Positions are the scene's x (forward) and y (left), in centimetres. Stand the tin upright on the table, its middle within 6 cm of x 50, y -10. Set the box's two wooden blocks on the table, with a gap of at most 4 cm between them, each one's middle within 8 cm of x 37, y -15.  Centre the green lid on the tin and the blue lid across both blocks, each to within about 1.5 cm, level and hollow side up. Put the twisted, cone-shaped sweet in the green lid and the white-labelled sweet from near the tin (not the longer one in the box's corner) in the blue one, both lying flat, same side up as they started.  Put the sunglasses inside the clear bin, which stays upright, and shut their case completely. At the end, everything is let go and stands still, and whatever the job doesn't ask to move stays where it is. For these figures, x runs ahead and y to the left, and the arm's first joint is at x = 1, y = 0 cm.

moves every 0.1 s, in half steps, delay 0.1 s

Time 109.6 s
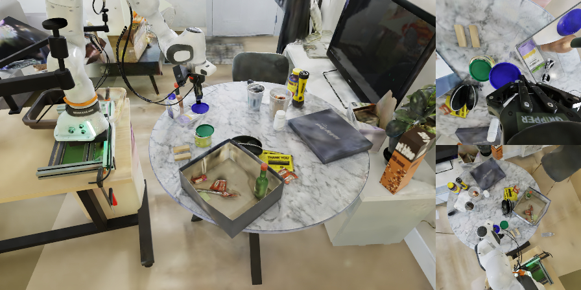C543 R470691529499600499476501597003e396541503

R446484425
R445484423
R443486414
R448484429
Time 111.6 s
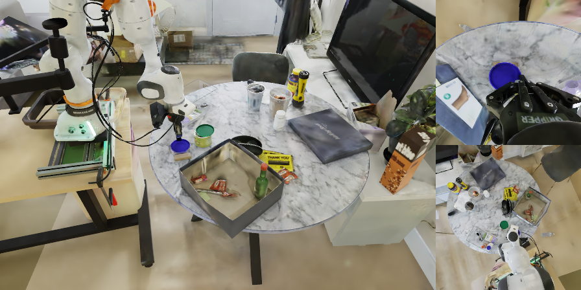C543 R450712487499600499476500597003e405546490

R500514500
R500508500
R500504500
R500504500
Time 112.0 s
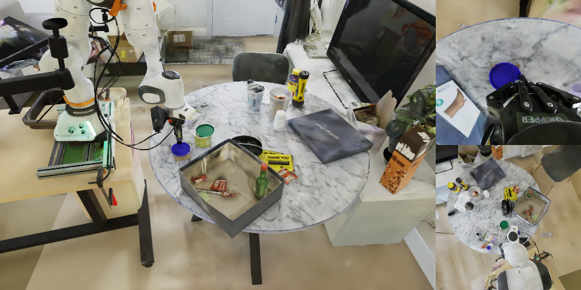C543 R450716487499600499476500597003e410549490

R500502500
R498502501
R498504501
hold
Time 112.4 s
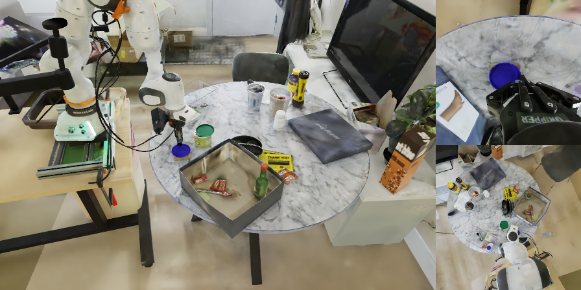C543 R450718487499600499476500597003e411551490

R498494501
R498492501
R498492501
R498492501
R496492501
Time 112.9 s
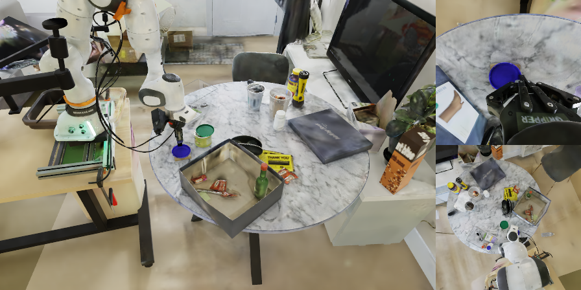C543 R450718487500600499476501597003e412551490

R497492503
R497492503
R497494503
R497494503
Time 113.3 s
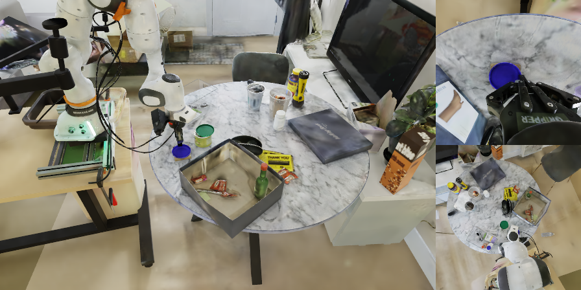C543 R450718487500600500475500597003e412551489

R497494503
R497494503
R496494501
R496494501
R496494499
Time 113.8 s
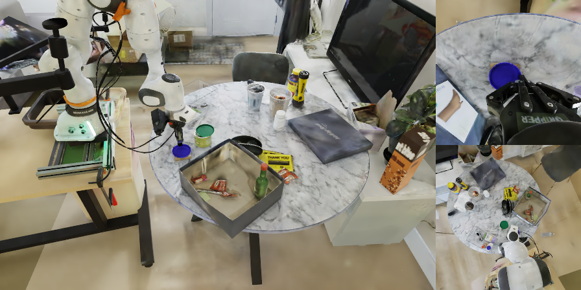C543 R450718487500600500474500597003e412551489

R498494499
R500494500
R502496499
hold
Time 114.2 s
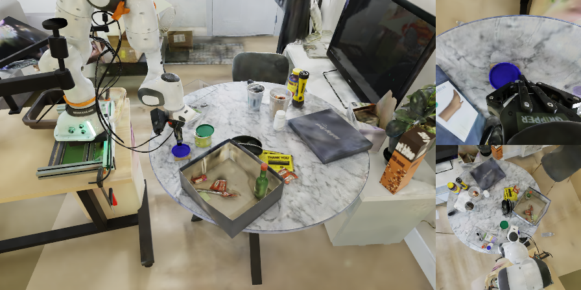C543 R450717487500600500474500597003e411551489

hold
hold
hold
R498502501498502501518
R498502501498502501518
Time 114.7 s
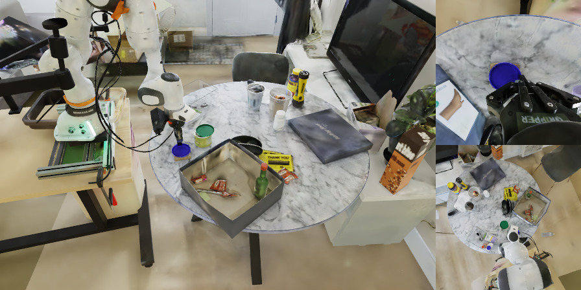C543 R450717487500600500474500597004e411551489

R500502500498500501516
R500502500500500500506
hold
hold
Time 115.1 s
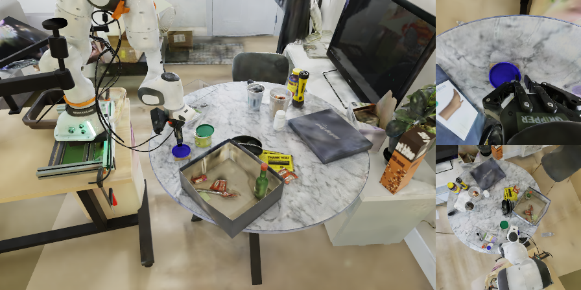C543 R450717487500600500475500597020e409549490

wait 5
R502470499
R502440501
R529410524
R551388547
R566396563
R572414570
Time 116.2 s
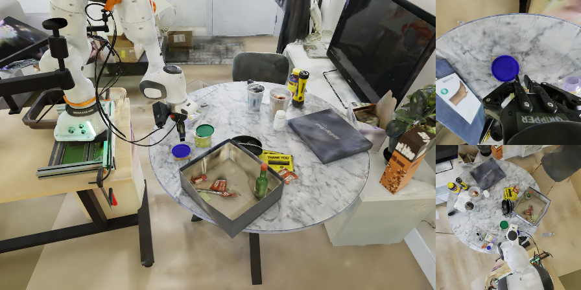C543 R456706491501600500475500597020e403544492

R571438568
R553464546
R554478542
R556484539497498505500
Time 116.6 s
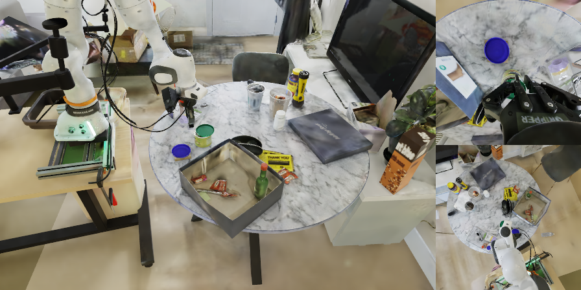C543 R465698500502600501475499597020e397540495

R558486541497498505500
R554490540497498505500
R548496533497498505500
R535512524497498505500
